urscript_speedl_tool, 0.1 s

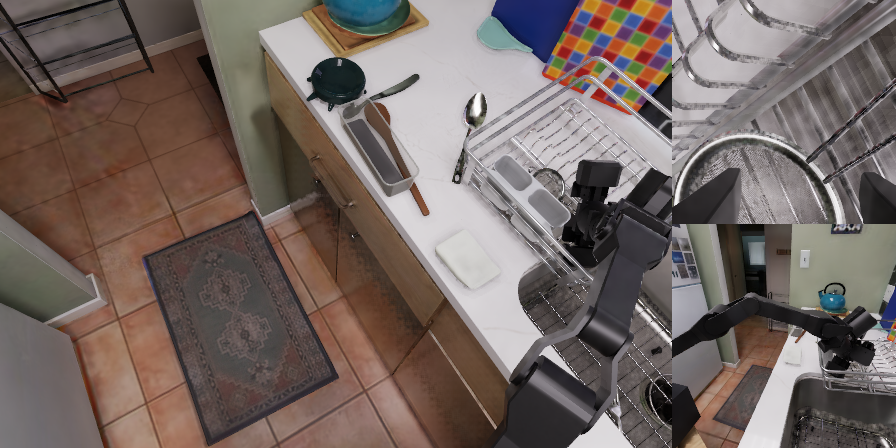R 446 675 426, 8 66 75, -2 75 -66, 38. Camera 982, 1 87 49, 100 -1 0

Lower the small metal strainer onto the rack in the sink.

speedl(in_tool([-0.001, 0.025, 0.017, -0.04, 0.00, 0.13]), a=5)
rq_move(141)
